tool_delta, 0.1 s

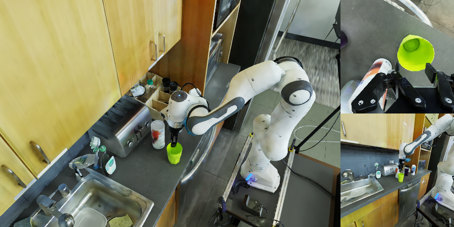R 15 994 763, -8 99 6, -5 6 -100, 53. Camera 1282, 0 72 70, 100 0 0

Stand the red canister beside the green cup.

R461429480497484524533
